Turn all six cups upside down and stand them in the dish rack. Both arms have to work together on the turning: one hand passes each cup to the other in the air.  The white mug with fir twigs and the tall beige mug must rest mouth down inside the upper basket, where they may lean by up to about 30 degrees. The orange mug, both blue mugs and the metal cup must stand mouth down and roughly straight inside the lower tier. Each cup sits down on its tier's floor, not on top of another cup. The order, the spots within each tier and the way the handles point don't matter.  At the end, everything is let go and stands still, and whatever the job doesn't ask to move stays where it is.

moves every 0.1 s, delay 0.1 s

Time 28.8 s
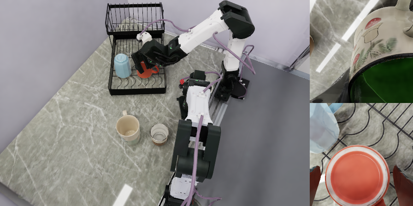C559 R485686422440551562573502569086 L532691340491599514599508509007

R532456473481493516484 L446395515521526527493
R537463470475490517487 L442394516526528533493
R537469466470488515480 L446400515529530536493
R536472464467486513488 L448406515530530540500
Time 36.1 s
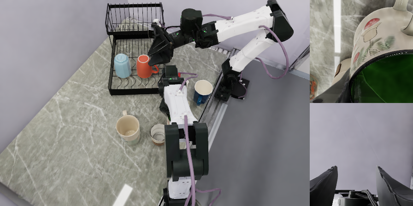C559 R495630375410500456501600499045 L515686352509594533591505460007

R505514497500496498500 L499408539561522516493
R505514498500497498500 L493411528557528522493
R505513498500497498500 L484416516552531528493
R503508498 L479416508549533531493
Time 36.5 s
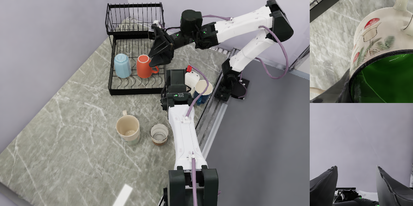C559 R496633375411502454503600499045 L514669354510573568577537449007

R502502499 L470413499550532533493
L466408494551531535493
L464402492554530538493
L464397492555528541493
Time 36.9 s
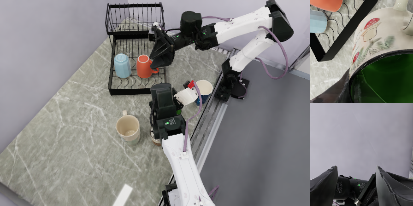C559 R497633374412502452502600499045 L500657347512552584553568450007

L460393495555524545493
L458390496554520548493
L459395503549516546493
L462401508544512544493
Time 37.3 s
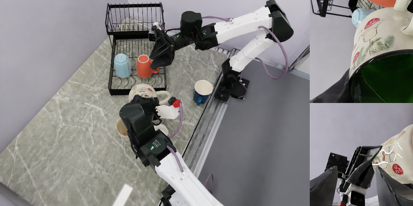C559 R497633374412501452502600499045 L483642343510527596531590471007

L476424512532509534493
L487443511522506525493
L501449506517505520493
L506450502516505519493
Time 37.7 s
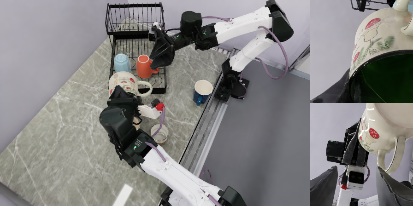C559 R497633374412501452502600499045 L471635347510512599517598486007

L507449501516504519493
L507449501516503519493
L506451501515503518493
L505452500515502518493
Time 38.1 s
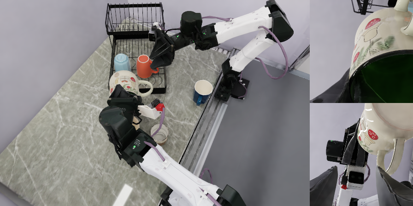C559 R497633374412501452502600499045 L471634347511511599516598488007

L505453500514502517493
L504456500513501516493
L503460499512501514493
L502467498510500512493
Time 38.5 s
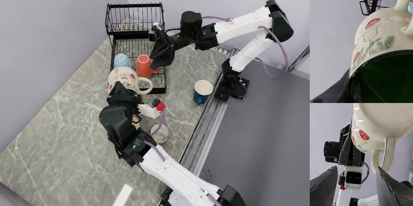C559 R497633374412501452502600499045 L472629347512507599510599492007

L502476498508500509493
L501485499505499506493
L499491500503499504493
L497497500
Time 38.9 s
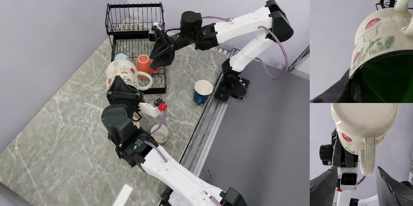C559 R497633374412502452502600499045 L473623347513501599502600499007

L497500500
L497502501
L497503501
L497503501
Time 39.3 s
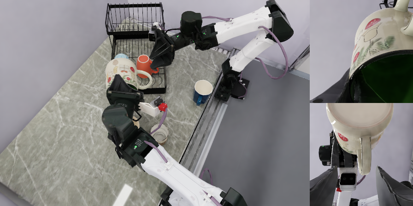C559 R497633374412502452502600499045 L473622347513500599500600500007

L497503501
L498503501
L498503501
L498503501
L498503501
R498497499499503502500 L498503501
R496493499499505504500 L498503500
R496490487497506508500 L499503500
R496485476495507514500 L499502500
R493487461494505516500
R487490457493504516500
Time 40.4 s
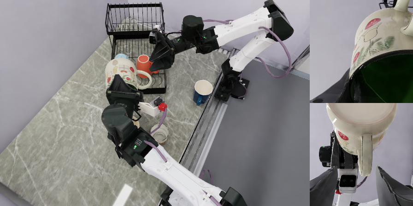C559 R497634368411496454497600497045 L473622347513500599500600500007

R476494463494504512500
R470495468495503509500
R471491477497503507500
R473480482497502507500
